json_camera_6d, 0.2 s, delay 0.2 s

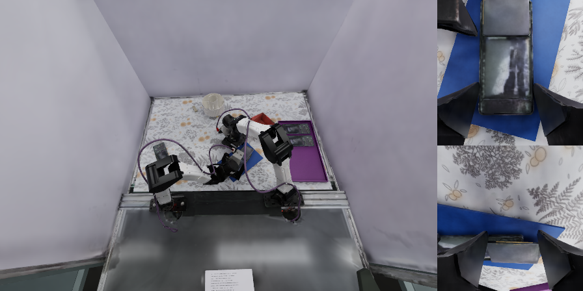R 118 14 1046, -4 43 90, 60 -72 36, 69. L 95 121 988, 52 -29 81, 80 50 -33, 76. Camera 952, -6 -48 -87
{"right": {"position": [0.118, 0.014, 1.046], "rotation": [-0.803, -0.551, 0.227, 0.595, -0.718, 0.361], "gripper": 0.069}, "left": {"position": [0.095, 0.121, 0.988], "rotation": [0.301, -0.818, -0.490, 0.802, 0.496, -0.334], "gripper": 0.076}}

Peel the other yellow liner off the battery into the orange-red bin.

{"right": {"position": [0.119, 0.010, 1.043], "rotation": [-0.800, -0.557, 0.224, 0.600, -0.722, 0.344], "gripper": 0.069}, "left": {"position": [0.096, 0.123, 0.991], "rotation": [0.309, -0.816, -0.488, 0.802, 0.499, -0.327], "gripper": 0.057}}
